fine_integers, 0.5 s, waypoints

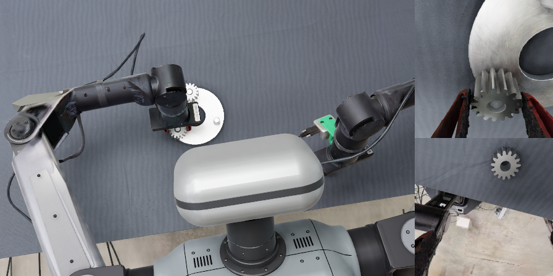R 156 -229 145, -29 3 -96, 21 -97 -9, 95. L 321 84 34, -18 1 -98, -3 -100 0, 42. Camera 78 59 1314, 16 -3 -99, -18 -98 0
15561,-22947,14539,-30283,-3404,4371,9455,32144,8426,3435,-31222,406,2799,4202

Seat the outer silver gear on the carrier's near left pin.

15561,-22951,14539,-30285,-3405,4371,9451,32109,8376,3191,-31215,430,2834,5514
